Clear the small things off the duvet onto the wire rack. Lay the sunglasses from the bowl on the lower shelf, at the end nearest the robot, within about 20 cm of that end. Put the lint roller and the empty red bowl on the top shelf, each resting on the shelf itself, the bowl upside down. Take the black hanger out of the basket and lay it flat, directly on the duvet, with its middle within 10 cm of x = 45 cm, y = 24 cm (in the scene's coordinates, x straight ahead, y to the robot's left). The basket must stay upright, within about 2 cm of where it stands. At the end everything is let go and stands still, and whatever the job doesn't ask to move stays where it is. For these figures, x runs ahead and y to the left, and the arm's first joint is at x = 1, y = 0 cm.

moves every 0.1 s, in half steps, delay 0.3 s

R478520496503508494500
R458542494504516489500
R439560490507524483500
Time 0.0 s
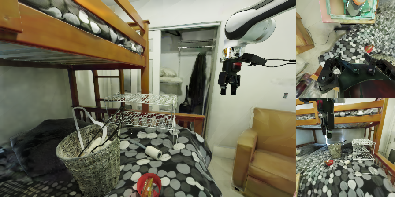C512 R593526391495599487413489453089e628456284

R449550492507520485500
R449554492507520483500
R450554495508524481500
R444562495510526480500
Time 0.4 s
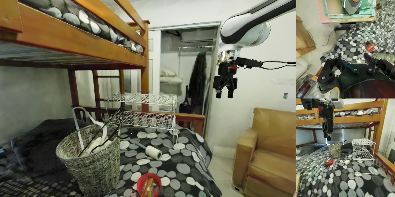C512 R588531390498599489409493459089e627455284

R458548498508520481500
R456552498508520481500
R452554497510524481500
R444560495510526480500
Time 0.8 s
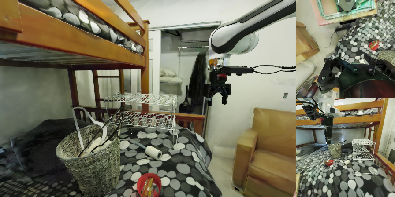C512 R579539388505599491405501469089e623455285

R454548497509520483500
R452550497510520481500
R447554498510522481500
R440560497510526480500
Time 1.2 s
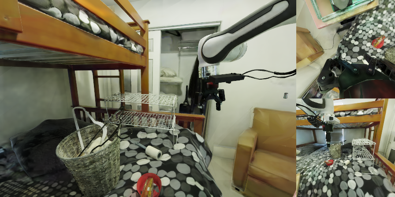C512 R571547387512599493403510479089e619454288

R452550497507520483500
R447552498509520485500
R443550499511520486500
R435554500513522484500
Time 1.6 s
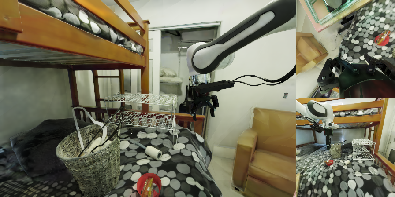C512 R563555385520598495402519490089e614453293

R445542500509518487500
R441546499510516488500
R439550501512518490500
R431558499514520488500
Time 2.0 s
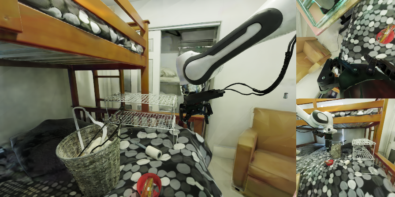C512 R556564383526597497403526501089e609453299

R441546499512514490500
R440548497512514492495
R436550496515514495495
R430556495518516493500
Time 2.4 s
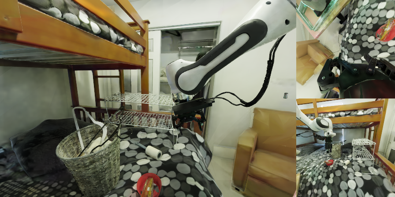C512 R548571382530595499405530511089e604454306

R442544495513512494500
R438548492515510497500
R436552494517510497500
R429558491521510498500
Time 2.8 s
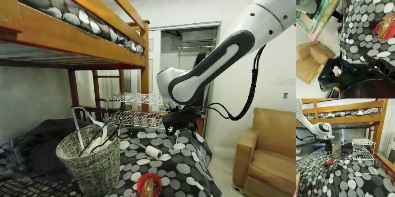C512 R540579380533594503407532519083e599456312

R441546491516508499500
R437550488518506501493
R437552488520506502493
R429558487524506503494
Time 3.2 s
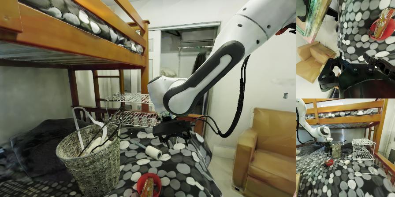C512 R532587377535593509409531526083e593458318

R441546487518504501500
R438550484522502504495
R436552486523500506495
R428558482529500510500
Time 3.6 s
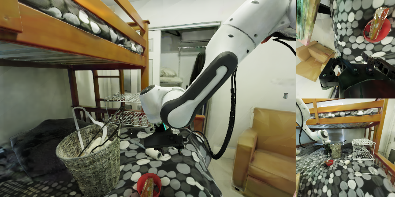C512 R524595374534592517409528531076e588461322

R444548485521500508500
R442550483523498508494
R439550486526496511494
R437552486528496511495
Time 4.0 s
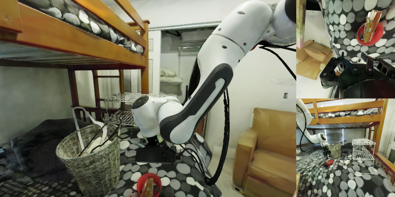C512 R516603371531591527408521534071e582465325

R446544486523496508500
R451538489521496508494
R456530496519496510494
R460526498519496510495
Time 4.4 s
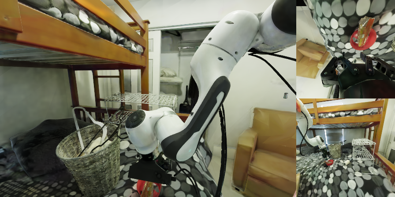C512 R509610367526588539407513534065e575469326

R466524498515496507500
R470520498513496507500
R472516499511496506500
R473514501511498506500
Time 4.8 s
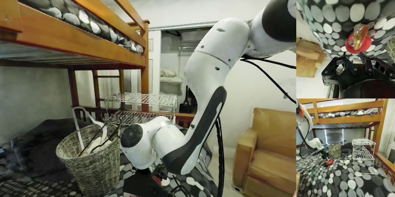C512 R504615365522586547406507533059e570472326

R473512501511498506500
R475512501511498504500
R477510502509498504500
R483506503508498501500
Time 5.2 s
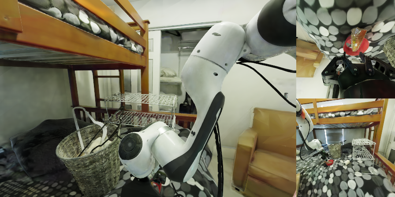C512 R501618364520584551405503531059e567474326

R487502506
R490498508
R492496509
R492496509
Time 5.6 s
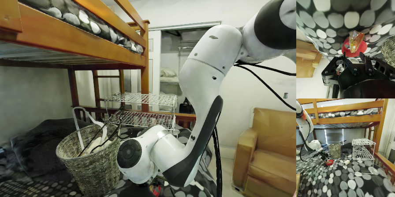C512 R499620363518583553405501531059e565475325

R492496509
R495496507
R497498504
hold
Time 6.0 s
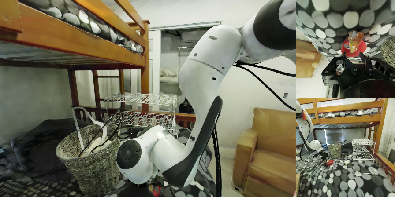C512 R499620363517583553405501530059e565476325

hold
hold
hold
hold
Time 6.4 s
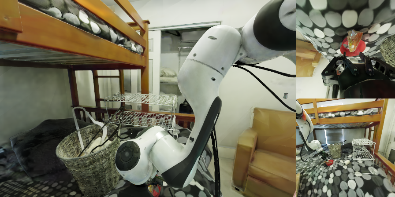C512 R498619364517582555405500530059e564476325

R495524505
R492550511498498502500
R493570515
R493584515
R492572509
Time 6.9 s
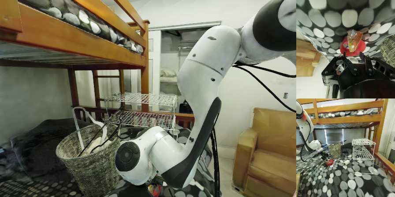C512 R498620364518581555405500530059e564477325

R491552504
R488530498
R489514496
R489506496
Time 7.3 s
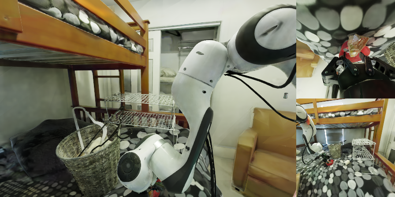C512 R499630367518581556405501530059e559482328

R491504494
R493504495497498504460
R495506495497498504460
R497506495498498502460
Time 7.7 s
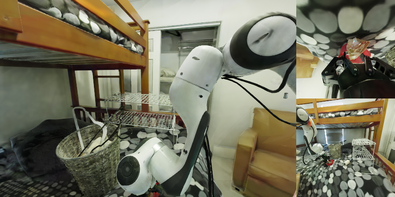C512 R498632367518581556405501530059e558485329

R499504496498500502460
R500502498498500500462
R500502498498500500463
R502502498500500500463
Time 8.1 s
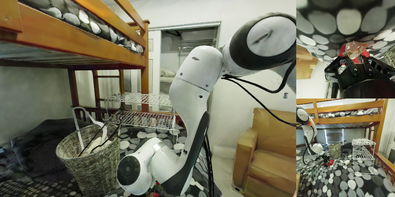C512 R497633367517582555404500529038e557485329

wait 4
R502466498
R502432498
R502396498
R507368497
R513388496
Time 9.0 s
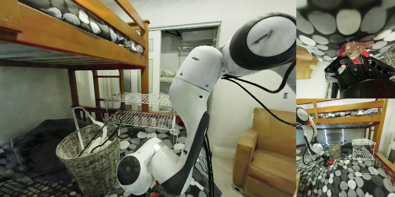C512 R497632367516582555404500529038e558484328

R521418496
R527452497499500494490
R529474497500500492490
R525482499498502491490
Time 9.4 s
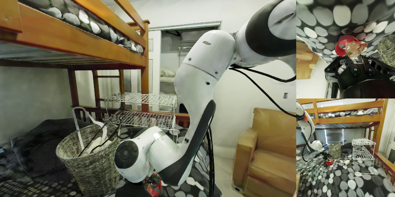C512 R494620367514582555404497529038e563478326

R520482500499502494490
R516480501
R510482502
R506488499
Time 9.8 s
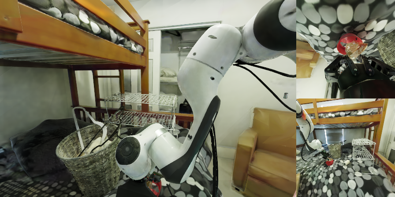C512 R496618366515582555404498529038e565476324

R502496498
hold
R498504500
R498504502
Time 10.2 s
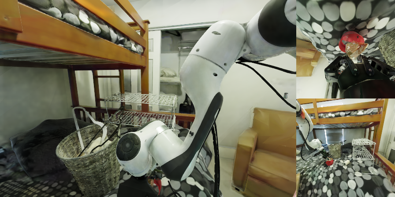C512 R497615367517582555404500529038e566474324

R498504502
R498504502
R498504502
R498504502
R498504502
R498504502
R498504502
R498504502
R498504502
R498504502
R496502501
R496502501
R496500501
R496500501
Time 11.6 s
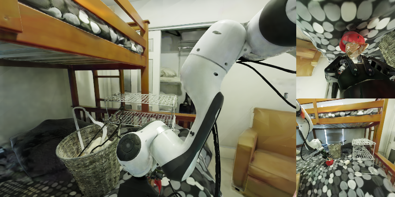C512 R498615366517582555404500529038e567474324

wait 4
R507488526502498500490
R515474552506494503490
R522462575507492503490
R521462563506492503490
R527456564506490503490
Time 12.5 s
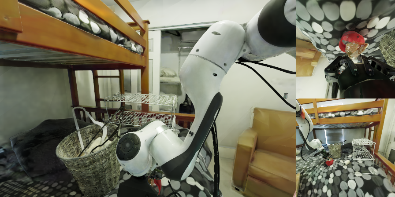C512 R498615368517582555405500530038e567474325

R529452562506490503490
R534448569508488501490
R530456555506490501490
R532454557506490499490
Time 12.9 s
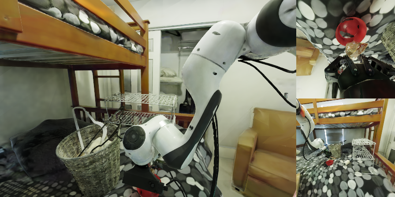C512 R499612379515580558404497529038e569473326

R532454559506492499490
R534450569508492500490
R528458554506492499490
R528458558507492497490
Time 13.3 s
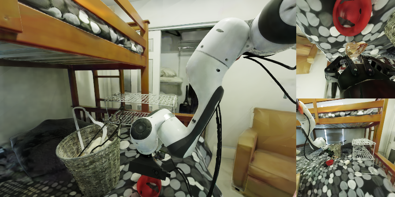C512 R503606390514577562404495528038e572471327

R527458560509494498490
R527454572511496496490
R519460559509496498490
R519458563509498496490
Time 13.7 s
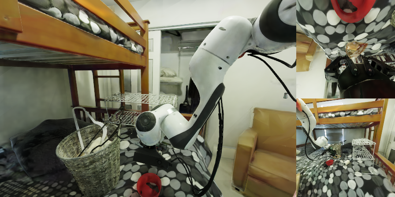C512 R506601400514575565404494527038e575469328

R518456568509498494490
R520452579512500492490
R518460565512500492490
R520462569512502490490
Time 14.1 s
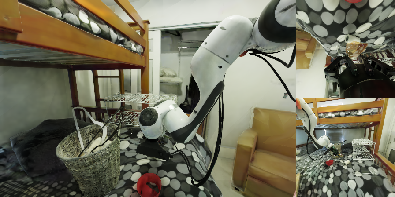C512 R509597409515572568404493528038e577469329

R519464573514504488490
R519462585515508487490
R513472570512506490490
R511474573512506488490
